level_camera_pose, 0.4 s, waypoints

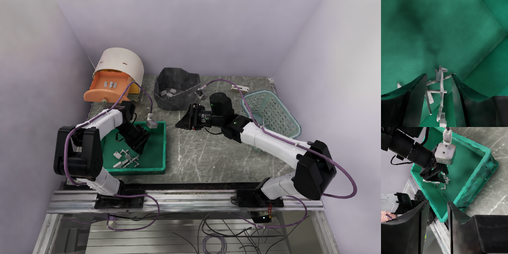R -17 623 383, -87 36 33, 49 72 49, 29. L -213 797 342, 36 93 -8, 64 -31 -70, 38. Camera 852, 3 86 51, 100 -4 0
R496656346413536533549572549029 L447699335536593492564469430038

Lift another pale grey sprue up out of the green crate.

R496655346413536533549572549042 L447699335536593492564469430000
